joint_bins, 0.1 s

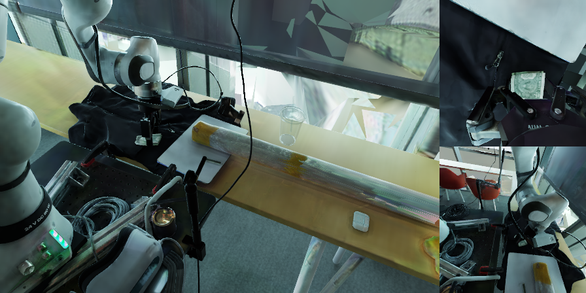R joints 15 36 -7 -125 2 148 -105, 476 50 24, -21 -10 -97, -90 -38 24, 77. Camera -152 -544 745, 66 34 -67, 47 -89 0

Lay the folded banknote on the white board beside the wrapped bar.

127 128 129 128 127 128 128 223
